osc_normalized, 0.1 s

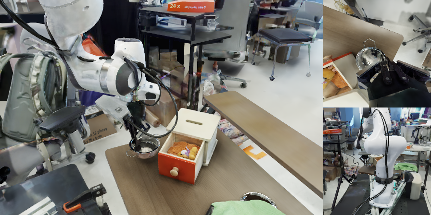R 533 304 53, 1 -1 -100, -21 98 -1, 9. Camera 239 -358 601, 44 74 -50, 86 -51 0

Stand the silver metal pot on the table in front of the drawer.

[-0.002, 0.001, -0.001, 0.000, 0.000, 0.000, 1.00]
